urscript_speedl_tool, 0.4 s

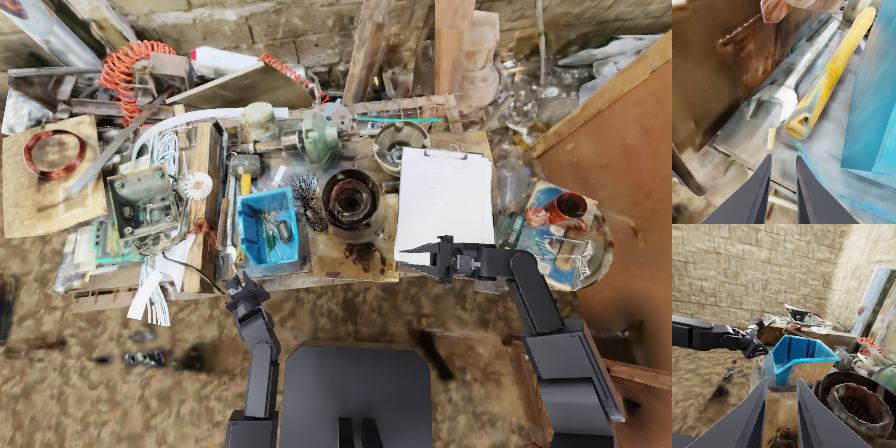R 144 638 91, -100 1 5, 5 -17 98, 22. L -265 860 70, -42 48 77, 87 -1 49, 19. Camera 885, 0 97 25, 100 0 0

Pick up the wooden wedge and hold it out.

speedl(in_tool([0.000, 0.000, 0.000, 0.00, 0.00, 0.00]), a=5) # right
rq_move(200) # right
speedl(in_tool([0.001, -0.002, 0.000, 0.00, 0.00, 0.00]), a=5) # left
rq_move(207) # left
